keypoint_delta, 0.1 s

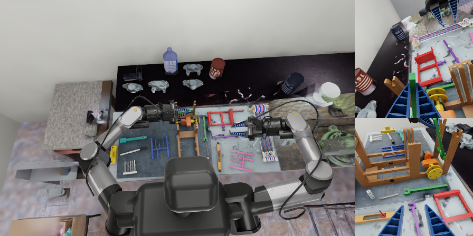R 275 981 344, -86 50 10, 11 0 99, 30. L 37 956 440, 96 23 18, 6 43 -90, 7. Camera 1133, -2 92 39, 100 2 0

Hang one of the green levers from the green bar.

R482505510506508512506514485 L499500500502506487499494515
